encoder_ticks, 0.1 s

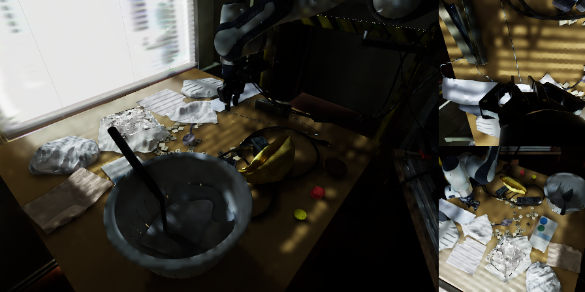R joints -17 56 -16 -75 15 128 -9, 649 -344 37, -2 0 -100, 42 91 -1, 43. Camera 466 484 534, 20 -74 -64, -96 -28 2
1859,2686,1869,1196,2223,3504,1941,43

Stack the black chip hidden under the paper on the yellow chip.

1856,2705,1874,1203,2228,3528,1937,43
